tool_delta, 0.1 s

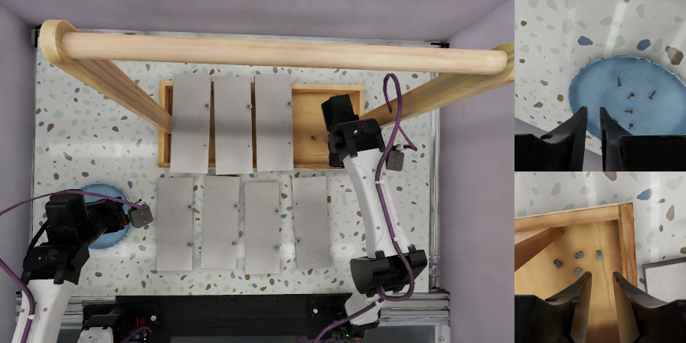R 267 817 52, 49 87 -5, -14 2 -99, 22. L -333 819 -77, 13 93 34, 24 31 -92, 15. Camera 900, 5 100 1, 100 -5 0

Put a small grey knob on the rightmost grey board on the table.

R498497495501497501501 L497508500493498502499
